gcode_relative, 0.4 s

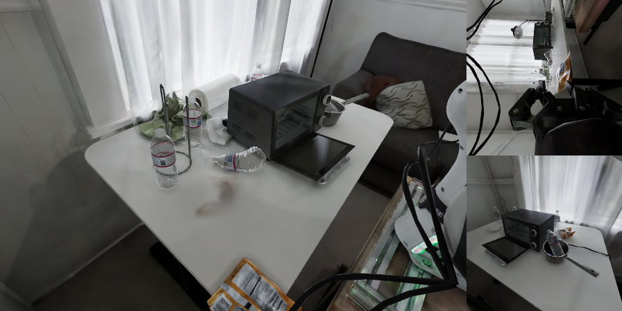R 94 470 71, 79 -61 -1, -2 -1 -100, 56. Camera 135 572 530, 52 -57 -63, -69 -72 7

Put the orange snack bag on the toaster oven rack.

G91 G1 X0.1 Y0.5 Z-17.4 A-0.3 B-0.4 C0.2 S55.3
